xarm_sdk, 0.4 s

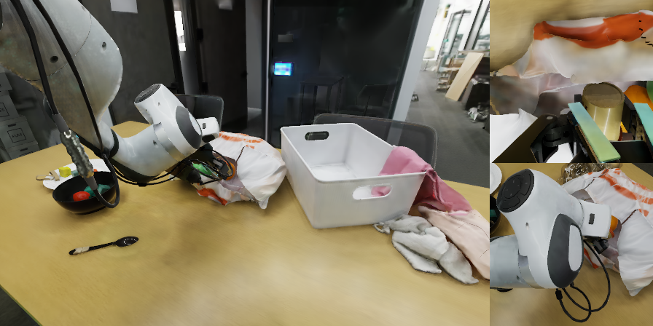R 703 1 69, 52 -19 -83, 35 94 0, 40. Camera 110 -320 455, 82 33 -46, 36 -93 -3
arm.set_servo_cartesian([702.9, 1.4, 69.0, -180.0, 33.7, 159.6])
arm.set_gripper_position(384)

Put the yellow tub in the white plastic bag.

arm.set_servo_cartesian([718.3, -8.5, 45.0, -180.9, 34.8, 159.6])
arm.set_gripper_position(0)
